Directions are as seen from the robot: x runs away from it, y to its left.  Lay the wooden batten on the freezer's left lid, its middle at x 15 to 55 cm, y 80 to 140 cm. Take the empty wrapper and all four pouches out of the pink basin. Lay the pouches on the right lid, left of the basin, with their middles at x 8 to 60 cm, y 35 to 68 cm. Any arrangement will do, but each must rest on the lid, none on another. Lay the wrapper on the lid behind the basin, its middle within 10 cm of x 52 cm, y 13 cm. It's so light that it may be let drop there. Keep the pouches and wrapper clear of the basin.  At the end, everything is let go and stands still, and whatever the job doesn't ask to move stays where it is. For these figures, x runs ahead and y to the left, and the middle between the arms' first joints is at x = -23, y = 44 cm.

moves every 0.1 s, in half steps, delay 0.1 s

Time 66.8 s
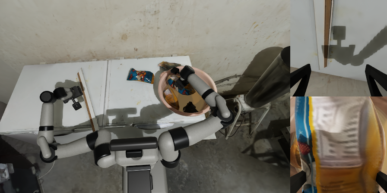C561 R551720397493599516570494571070e576657313 L370723378478591534415499447079e374697283

R394402532506472498490
R378424535508472498490
R368442532506472500490
R366464530504474500490e431480550
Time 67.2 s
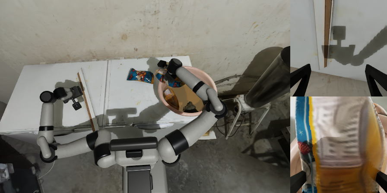C561 R530707402490598514555494583070e567652320 L370723378478591534415499447079e374697283

R366476530506474500490e427484550
R364490530506474502490
R362500532506472502490
R372524530506472500490
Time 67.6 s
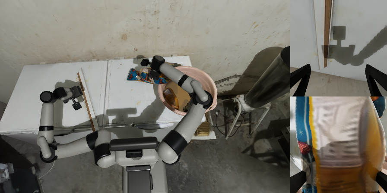C561 R505707406487598512540494591070e553652331 L370723378478591534415499447079e374697283

R378540527506472500490
R390562524504472502490
R402574524504472502490
R421594519502474500490
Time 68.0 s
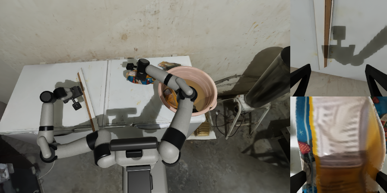C561 R482719411484598510521493597070e541660340 L370723378478591534415499447079e374697283

R433602518504476500490
R445604515504478502490
R453602513504478502490
R463582510504488502490
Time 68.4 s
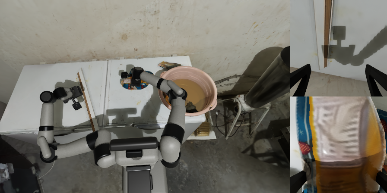C561 R471742413483598507505493600070e534672346 L370723378478591534415499447079e374697283

R471562508
R475536511e474518504
R477524511e476510503
R481504509
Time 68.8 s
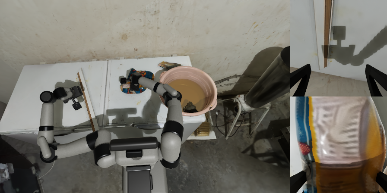C561 R468757414483598507503493600070e529680348 L370723378478591534415499447079e374697283

R488498505
R490496503
R490496501
R490494501
R492496504
R492496504
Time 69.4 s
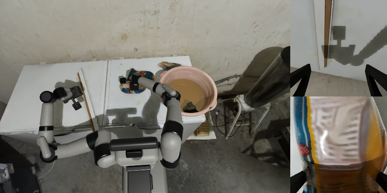C561 R467757415483598508503492600069e528680348 L370723378478591534415499447079e374697283

R494496502
R496496500
R496498500
R496498500
R498498500500500500521
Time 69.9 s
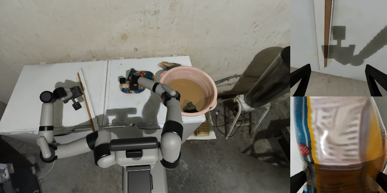C561 R466757415483598509502492600069e528680348 L370723378478591534415499447079e374697283

R498498500500500500521
R498498500500500500519
R504502498
R508502500
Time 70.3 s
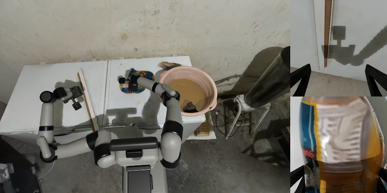C561 R465756415482598509502491600088e528680348 L370723378478591534415499447079e374697283

R508502500
R506502500
R506502500
R504502500
R514456495
R529412488
R566390476496520506500
R598396468491540510500
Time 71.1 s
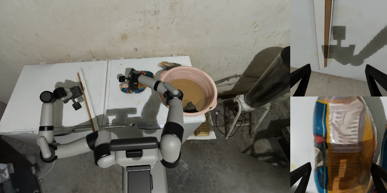C561 R468746413482598509503492600088e533674346 L370723378478591534415499447079e374697283

R622412465489548509500
R628418464491546510500
R625422457491546510500
R627424455491546510500
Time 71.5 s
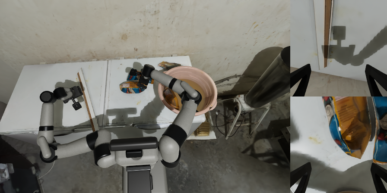C561 R489727404476597508533501595088e551665338 L370723378478591534415499447079e374697283

R633442454489548509500e583462425
R637456452489552511500e577464418
R637478450487554509500
R633490450487554511500
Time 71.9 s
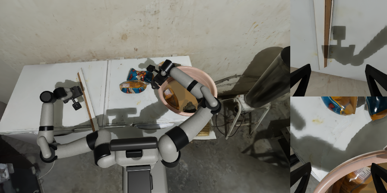C561 R514716395472595510562510578088e567658324 L370723378478591534415499447079e374697283

R625522449487554511500
R621540453487554511500
R611568452485554513500
R609582456487554513500
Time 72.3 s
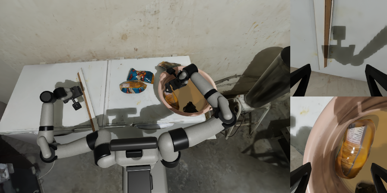C561 R537719386468594513584522550088e577656309 L370723378478591534415499447079e374697283

R570556472492534506500
R527520490496512502500
R494496504
R492496502
